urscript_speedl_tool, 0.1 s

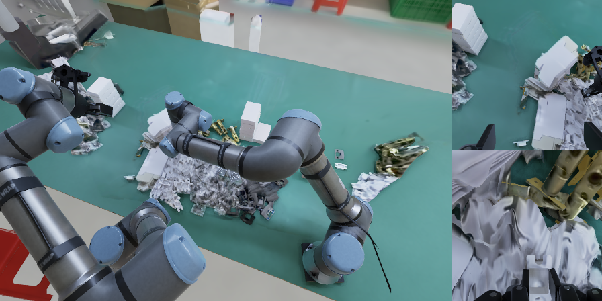R -208 987 650, 0 100 0, 96 0 29, 23. L -437 618 534, 4 87 49, 100 -1 -6, 88. Camera 1057, -1 85 53, 100 2 0

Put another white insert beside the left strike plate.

speedl(in_tool([0.000, -0.001, -0.043, 0.00, 0.00, 0.00]), a=5) # right
rq_move(255) # right
speedl(in_tool([0.000, 0.000, 0.000, 0.00, 0.00, 0.00]), a=5) # left
rq_move(0) # left
